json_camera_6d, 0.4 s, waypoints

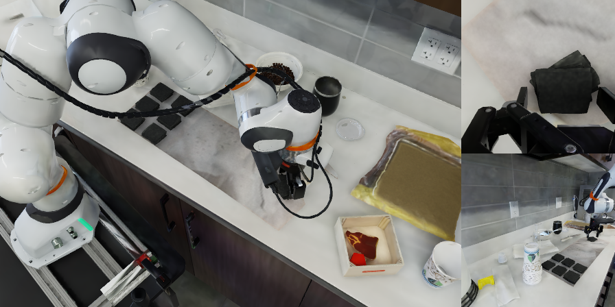R 154 84 1180, 0 57 82, -26 -79 55, 77. Camera 1043, 0 -57 -82
{"arm": {"position": [0.154, 0.084, 1.180], "rotation": [-0.965, 0.218, -0.149, -0.264, -0.791, 0.553], "gripper": 0.077}}

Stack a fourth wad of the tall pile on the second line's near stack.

{"arm": {"position": [0.153, 0.083, 1.181], "rotation": [-0.963, 0.222, -0.153, -0.270, -0.793, 0.547], "gripper": 0.077}}
